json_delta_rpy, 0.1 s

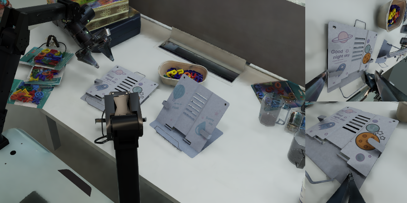R 355 54 12, 64 55 -53, 65 -76 -1, 0. L 465 234 92, 16 -62 -77, 18 -74 64, 87. Camera -370 -648 1054, 57 44 -70, 62 -79 1

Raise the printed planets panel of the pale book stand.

{"right": {"position": {"x": -0.2, "y": 0.3, "z": 0.4}}, "left": {"position": {"x": 9.0, "y": 2.7, "z": -4.4}, "rotation": {"roll": -1.2, "pitch": -0.6, "yaw": 1.4}, "grip": 1.00}}
